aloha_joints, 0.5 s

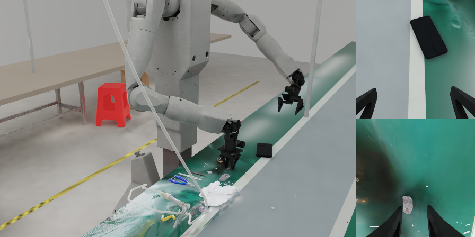R joints -2 -22 44 84 55 -42 63, 361 -84 17, 1 0 -100, 100 -10 1, 30. L joints 32 67 -71 -72 29 -23 55, 456 403 175, 3 -71 -70, -100 -3 -1, 89. Torso joints -53. Base. Camera 1111 -1624 879, -53 78 -34, 83 56 0
[0.550, 1.161, -1.232, -1.265, 0.503, -0.397, 0.952, 0.99, -0.031, -0.377, 0.764, 1.465, 0.958, -0.738, 1.101, 0.34, -0.053, 0.000, 0.000, 0.000]

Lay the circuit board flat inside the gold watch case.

[0.550, 1.161, -1.232, -1.265, 0.503, -0.397, 0.952, 1.00, -0.001, -0.342, 0.712, 1.456, 1.019, -0.703, 1.122, 0.00, -0.053, 0.000, 0.000, 0.001]
